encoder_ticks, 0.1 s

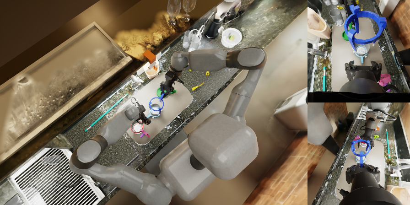R joints 76 44 -125 103 61 2 -58, 389 -140 161, -17 47 -87, 95 32 -1, 12. L joints -54 -65 107 -108 -74 26 23, 371 5 60, -5 -36 -93, -99 10 1, 89. Camera 132 133 1272, 23 -18 -96, -62 -79 0
2908,2552,631,3225,2743,2071,1384,12,1435,1309,3265,818,1211,2347,2314,89

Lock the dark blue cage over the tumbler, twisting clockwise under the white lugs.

2902,2559,634,3223,2741,2072,1390,0,1433,1307,3270,812,1199,2353,2297,89
